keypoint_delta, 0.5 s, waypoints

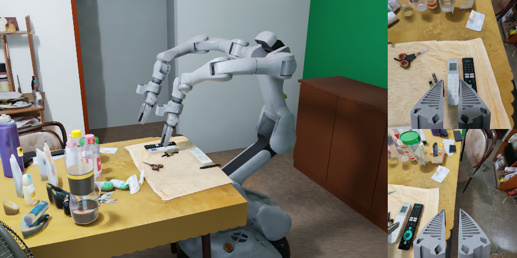R -313 707 2086, -37 90 -20, -47 0 88, 42. L -164 771 1889, -30 95 -10, -32 0 95, 48. Camera 827, 0 34 94, 100 0 0

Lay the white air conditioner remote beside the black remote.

R500500500502500496498500504 L590441328494495502479496507
